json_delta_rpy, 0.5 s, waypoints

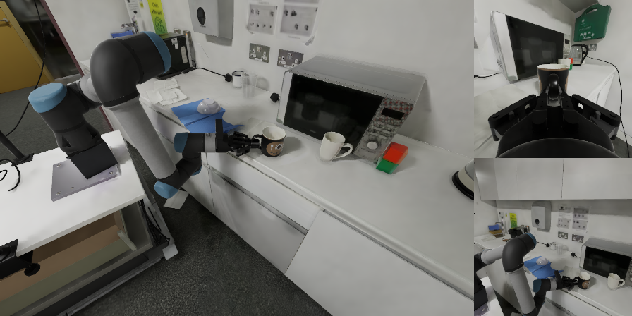R 444 -608 47, 73 -67 -10, -68 -73 -1, 16. Camera -41 -941 509, 55 48 -68, 66 -75 0

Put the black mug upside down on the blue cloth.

{"arm": {"position": {"x": -5.6, "y": 102.4, "z": 96.0}, "rotation": {"roll": 31.9, "pitch": -7.5, "yaw": 2.2}, "grip": 0.00}}
